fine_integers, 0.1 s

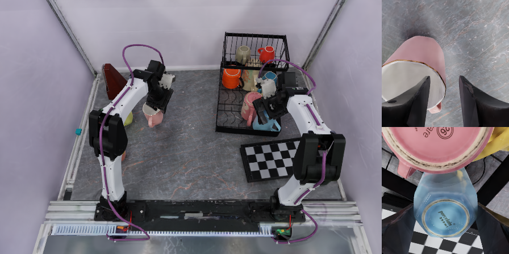R 365 -298 120, 39 20 -90, 45 -89 0, 76. L 422 162 112, 27 -13 -95, -42 -91 1, 38. Camera -154 -20 965, 49 5 -87, 1 -100 -5
36541,-29809,12018,-28791,-6854,-6701,7620,42201,16164,11174,29653,-6563,4519,3774

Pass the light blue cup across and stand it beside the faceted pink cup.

32404,-29805,18654,-29023,-5908,-7195,3463,40215,14404,17112,27112,-4739,5390,4933
